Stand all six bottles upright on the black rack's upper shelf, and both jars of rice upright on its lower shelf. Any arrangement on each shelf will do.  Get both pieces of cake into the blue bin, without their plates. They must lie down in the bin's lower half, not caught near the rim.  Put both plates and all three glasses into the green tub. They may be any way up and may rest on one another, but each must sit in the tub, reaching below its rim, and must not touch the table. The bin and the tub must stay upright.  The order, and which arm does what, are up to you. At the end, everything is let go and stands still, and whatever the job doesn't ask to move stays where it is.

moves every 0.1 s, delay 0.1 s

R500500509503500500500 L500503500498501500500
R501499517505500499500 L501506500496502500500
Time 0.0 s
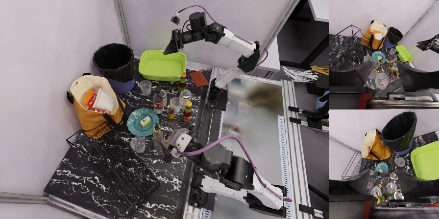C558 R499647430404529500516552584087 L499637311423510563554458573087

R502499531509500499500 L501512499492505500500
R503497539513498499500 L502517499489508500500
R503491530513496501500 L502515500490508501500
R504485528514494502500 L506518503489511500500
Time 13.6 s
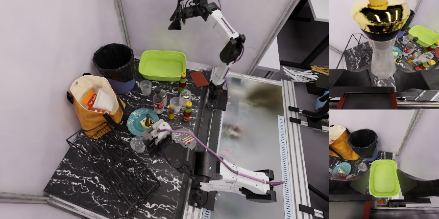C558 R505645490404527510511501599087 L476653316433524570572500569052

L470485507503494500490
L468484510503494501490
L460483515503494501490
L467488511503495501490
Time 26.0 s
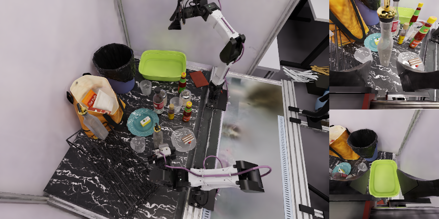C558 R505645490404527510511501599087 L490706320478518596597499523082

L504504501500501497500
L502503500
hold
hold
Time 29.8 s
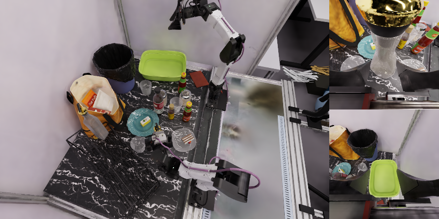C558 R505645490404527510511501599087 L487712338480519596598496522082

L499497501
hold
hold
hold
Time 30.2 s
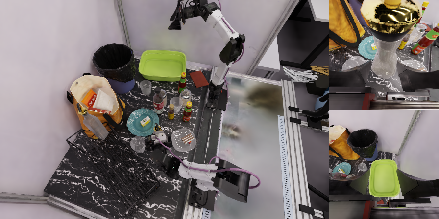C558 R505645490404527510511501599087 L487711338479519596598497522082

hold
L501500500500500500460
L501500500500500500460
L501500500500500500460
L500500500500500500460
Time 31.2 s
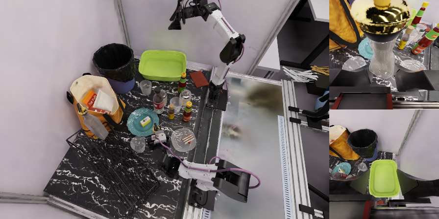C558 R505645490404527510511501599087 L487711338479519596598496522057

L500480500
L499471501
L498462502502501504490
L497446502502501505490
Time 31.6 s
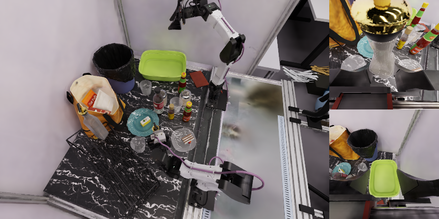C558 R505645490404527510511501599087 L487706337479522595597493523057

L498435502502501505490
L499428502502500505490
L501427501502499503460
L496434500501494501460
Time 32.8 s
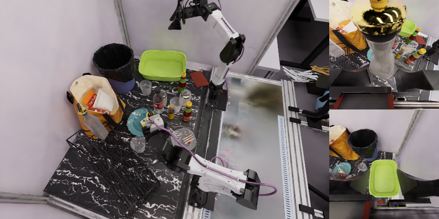C558 R505645490404527510511501599087 L484677338471523593595492532056

L497484501503500506490
L497487501503500505490
L498491501502500504490
L500495501
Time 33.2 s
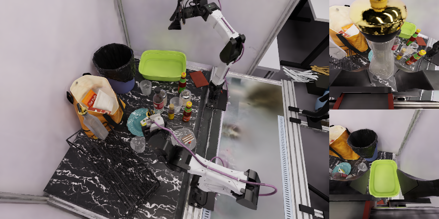C558 R505645490404527510511501599087 L483674338470520593595495532056

L501497500
hold
hold
hold
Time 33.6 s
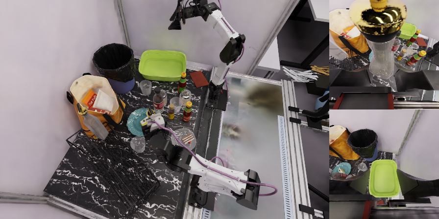C558 R505645490404527510511501599087 L483673338469518593595497532056

hold
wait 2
L494492500500497500490
L489484499500495500490
L477471497500490499490
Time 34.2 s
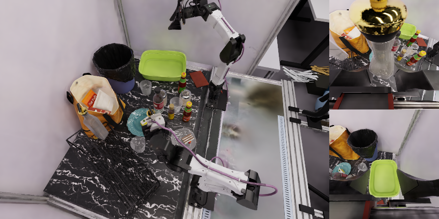C558 R505645490404527510511501599087 L483670338468517593595498533056

L466468495500486498490
L453470492499481495490
L444475487499478494490
L442484484498478494490
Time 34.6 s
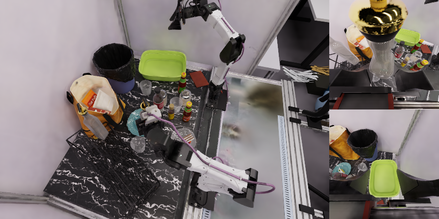C558 R505645490404527510511501599087 L471652337455512588589501545056

L444491483498479494490
L449497484497480494490
L449502485497481495490
L448505485497481496490
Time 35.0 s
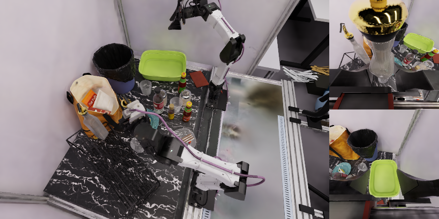C558 R505645490404527510511501599087 L456647334441514580580501560056

L451507484498482497490
L450513485498482497490
L449516486498482498490
L455514488498484499490
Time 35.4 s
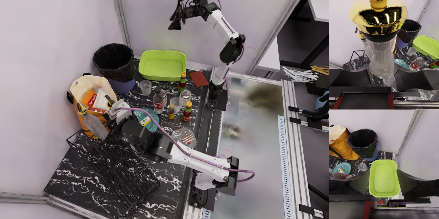C558 R505645490404527510511501599087 L445649332432517571572501569056

L454517490499484500490
L454519491499483501490
L458516493500484502490
L459521496500485502490
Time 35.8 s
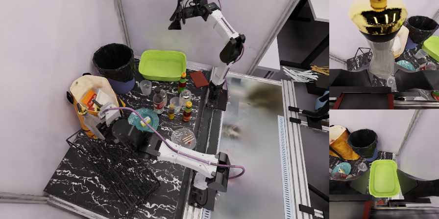C558 R505645490404527510511501599087 L434657330424521561563501578056

L463524498501485502490
L472517499502488503490
L480522501502490502490
L487527501502492501490
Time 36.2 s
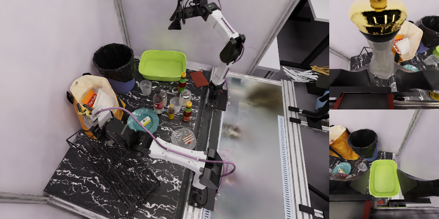C558 R505645490404527510511501599087 L426660330418520553555502584056

L490527500502494500490
L492530500501495499490
L493528500501496499490
L494527500500497500490
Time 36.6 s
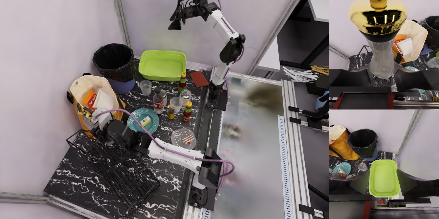C558 R505645490404527510511501599087 L425666330416519551552500586056

L495527500
L496524501
L496523501
L496522500
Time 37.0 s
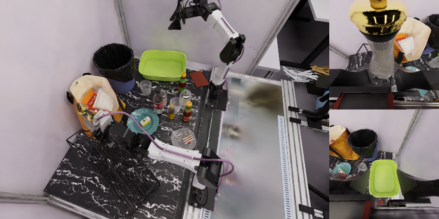C558 R505645490404527510511501599087 L424669330416519551552500586056

L496523500
L496525500
L497523500
L497520500
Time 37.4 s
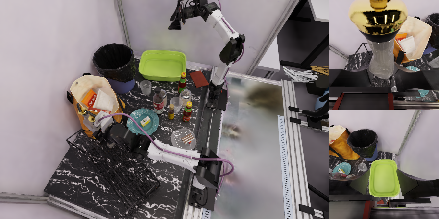C558 R505645490404527510511501599087 L424672330416519551552500586056

L497517500
L497515500
L497515500
L497516500
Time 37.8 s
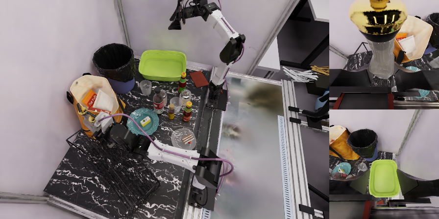C558 R505645490404527510511501599087 L424672330415518550551501586056

L498515500
L499511500
L499504500
L500503500
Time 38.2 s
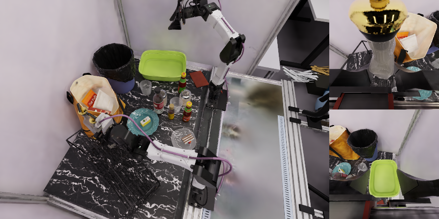C558 R505645490404527510511501599087 L423675330415518549550501587056

L500504499
L501504499
L501503500
L501503500
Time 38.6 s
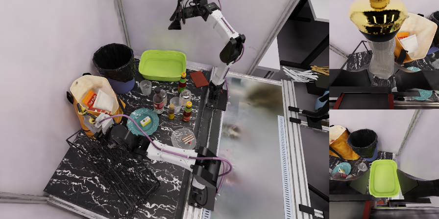C558 R505645490404527510511501599087 L423675330415518549550501587056

L501503500
L501503500
L501503499
L501503500
L501503500500500498529
L501503500500500498529
L501503500500500499527
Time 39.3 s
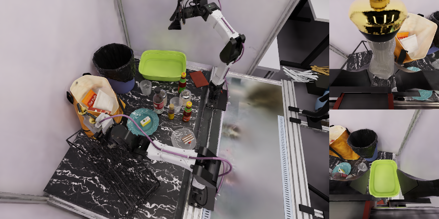C558 R505645490404527510511501599087 L423674330415517549550501587081

L501505499
L501505499
L501505499
L501505499
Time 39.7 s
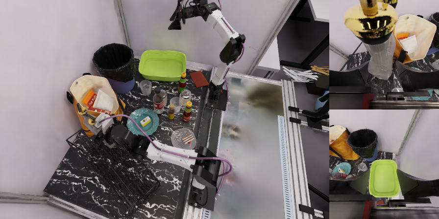C558 R505645490404527510511501599087 L423674330415517549550501587083

L508505496
L514505492
L525505486
L533498481
L534494482
L531494485501501502500
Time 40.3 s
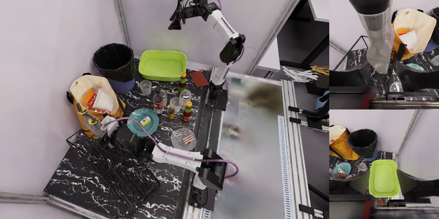C558 R505645490404527510511501599087 L431676327415518549550501587083

L531504494500503500500
L533514502499505498500
L537517512499508498500
L541516519499509498500
